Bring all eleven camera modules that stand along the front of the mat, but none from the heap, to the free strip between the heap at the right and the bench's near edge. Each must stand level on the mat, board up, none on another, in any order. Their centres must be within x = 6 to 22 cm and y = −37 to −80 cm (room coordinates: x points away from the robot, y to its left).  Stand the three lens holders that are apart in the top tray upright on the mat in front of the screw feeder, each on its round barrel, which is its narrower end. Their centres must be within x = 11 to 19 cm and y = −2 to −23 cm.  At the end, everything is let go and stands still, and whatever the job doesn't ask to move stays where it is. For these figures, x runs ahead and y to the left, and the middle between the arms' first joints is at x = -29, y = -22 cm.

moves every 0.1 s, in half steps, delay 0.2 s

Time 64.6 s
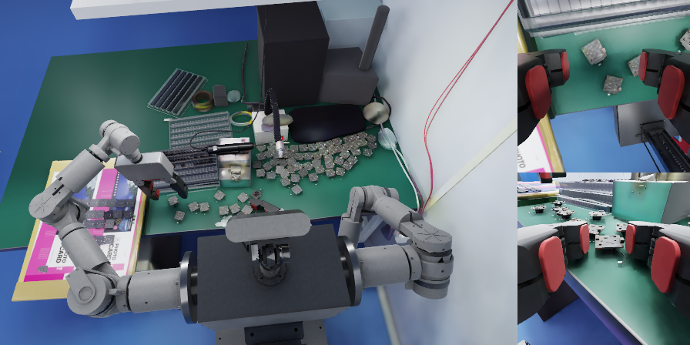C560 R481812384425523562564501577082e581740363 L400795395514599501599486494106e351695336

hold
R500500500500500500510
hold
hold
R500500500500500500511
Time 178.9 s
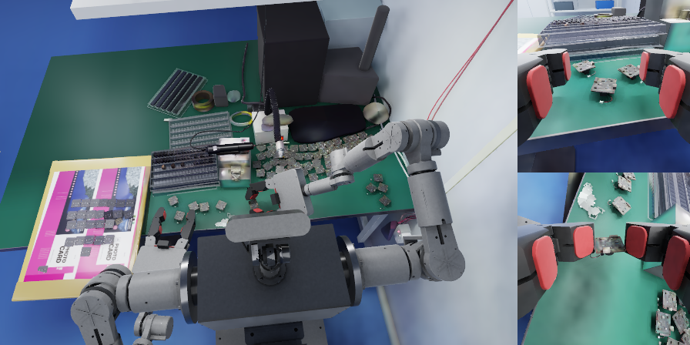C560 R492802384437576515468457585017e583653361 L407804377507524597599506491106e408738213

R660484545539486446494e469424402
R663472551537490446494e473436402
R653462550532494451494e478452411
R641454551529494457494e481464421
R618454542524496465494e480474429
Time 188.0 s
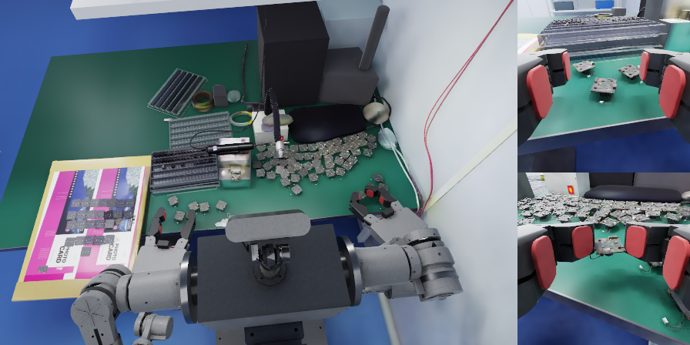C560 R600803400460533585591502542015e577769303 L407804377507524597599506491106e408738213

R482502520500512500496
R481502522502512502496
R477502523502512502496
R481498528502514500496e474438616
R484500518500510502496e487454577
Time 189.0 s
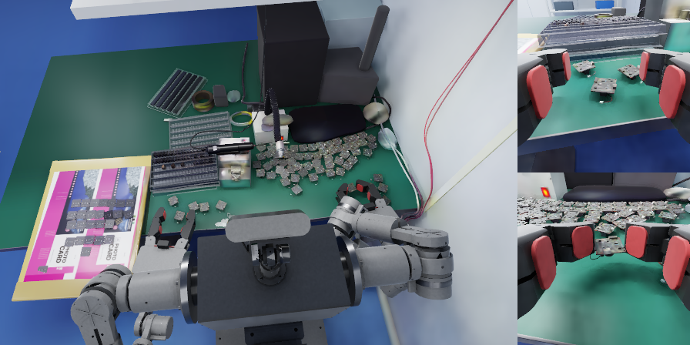C560 R591806410481533592598501520015e560748339 L407804377507524597599506491106e408738213

R495522509500506500496e507486523
R495520507e515488528
R496522504
R500526500
R500516500e520504514
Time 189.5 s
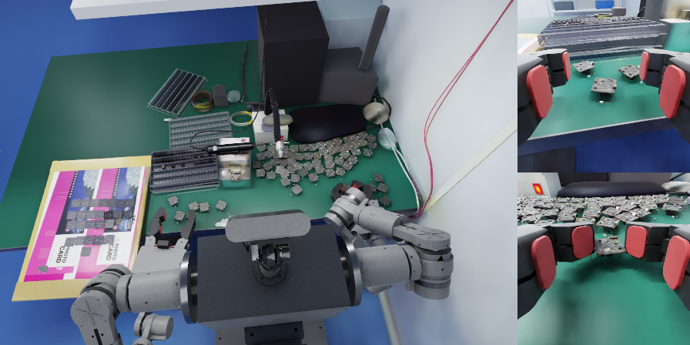C560 R590810413485532593599501516015e560743346 L407804377507524597599506491106e408738213

R500508500e520498520
R502504502
hold
R500502498500500500540
R500500498500500500540
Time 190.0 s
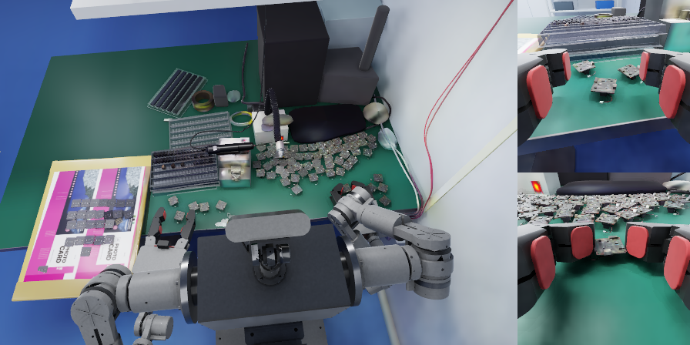C560 R590812413485532593599501516012e563744348 L407804377507524597599506491106e408738213

R500494496500500500540
R500500500500500500529
R500500500500500500524
hold
hold
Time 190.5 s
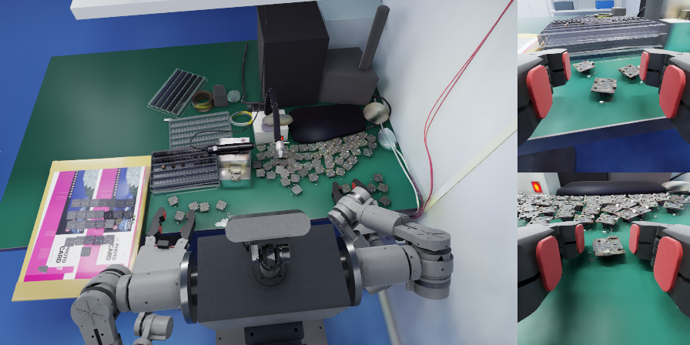C560 R590812413485532594599501516079e563744348 L407804377507524597599506491106e408738213

hold
hold
R500500500500500500514
hold
hold
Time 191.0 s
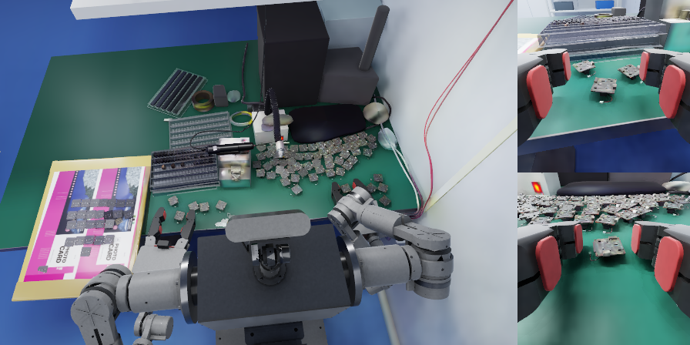C560 R590812413485532594599501516070e563744348 L407804377507524597599506491106e408738213

R500500500500500500509
hold
hold
R500500500500500500511
hold
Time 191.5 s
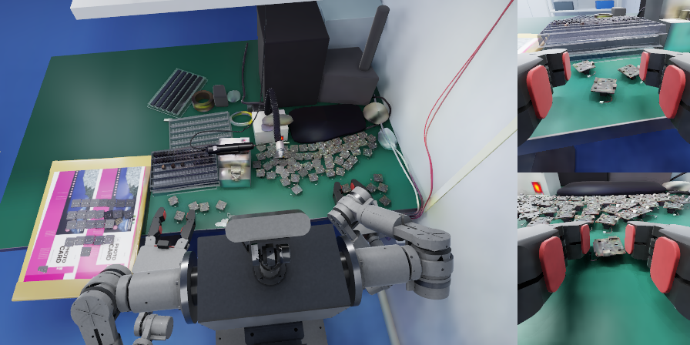C560 R590812413485532594599501516081e563744348 L407804377507524597599506491106e408738213

hold
R500500500500500500510
hold
hold
R500500500500500500508
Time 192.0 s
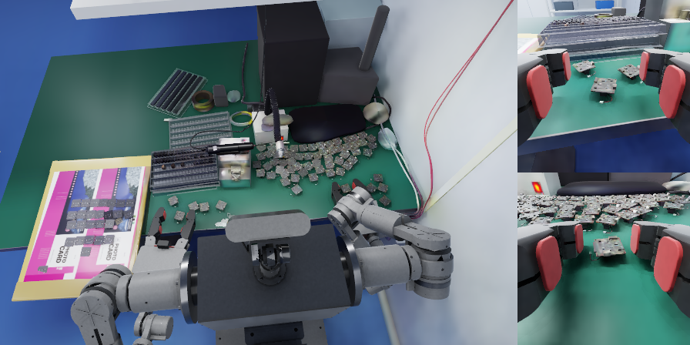C560 R590812413485532594599501516065e563744348 L407804377507524597599506491106e408738213

hold
hold
R500500500500500500509
R500500500500500500505
hold
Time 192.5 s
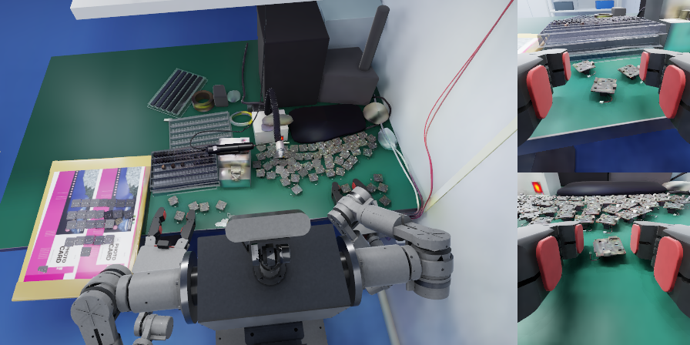C560 R590812413484532594599501516082e563744348 L407804377507524597599506491106e408738213

R500500500500500500510
R500500500500500500505
hold
R500500500500500500508
R500500500500500500508
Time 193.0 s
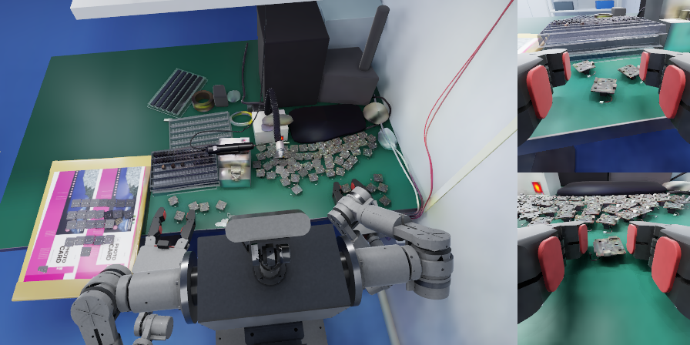C560 R590812413484532594599501516075e563744348 L407804377507524597599506491106e408738213

hold
R500500500500500500505
R500500500500500500509
hold
hold
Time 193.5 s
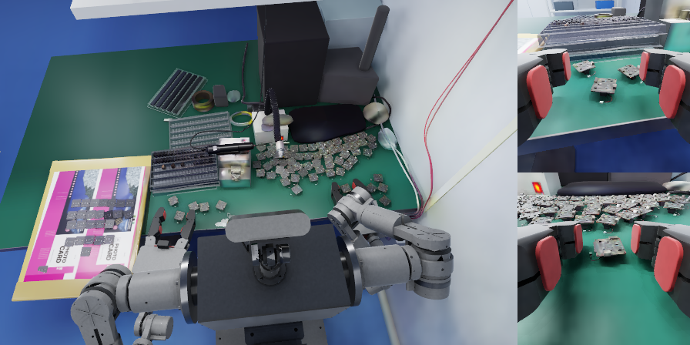C560 R590812413484532594599501516074e563744348 L407804377507524597599506491106e408738213

R500500500500500500511
hold
hold
R500500500500500500511
hold
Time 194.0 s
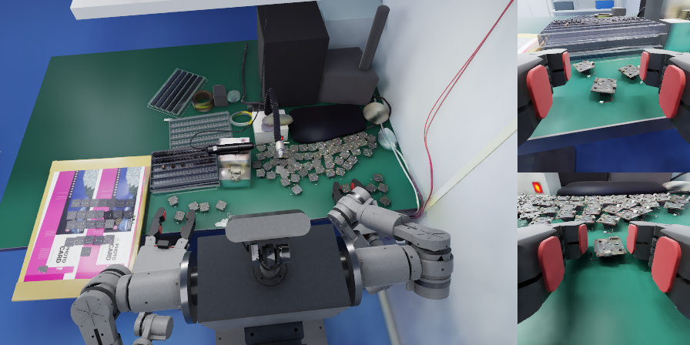C560 R590812413484532594599501516082e563744348 L407804377507524597599506491106e408738213

hold
R500500500500500500512
hold
hold
R500500500500500500513
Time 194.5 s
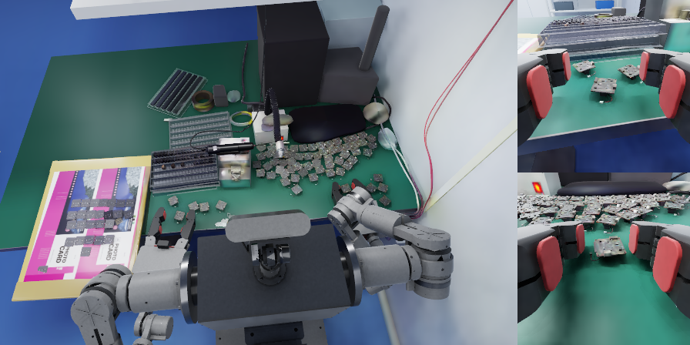C560 R589812413484532594599501516065e563744348 L407804377507524597599506491106e408738213

R500486498
R501474494
R501460494500500500513
R501450494
R500448496500500500530
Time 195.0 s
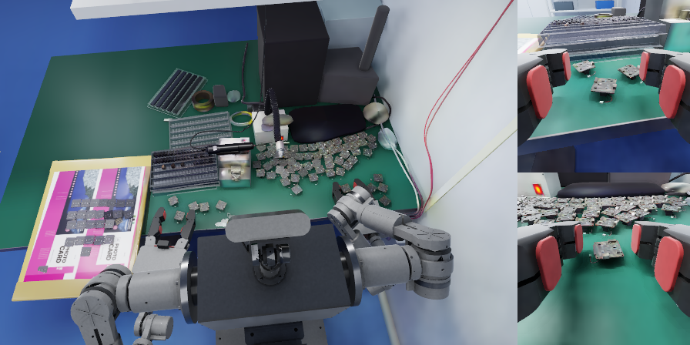C560 R590808411485533593599501516081e563743349 L407804377507524597599506491106e408738213

R500452500500500500540e504482519
R500474500500500500507e506490515
R498492502
hold
hold
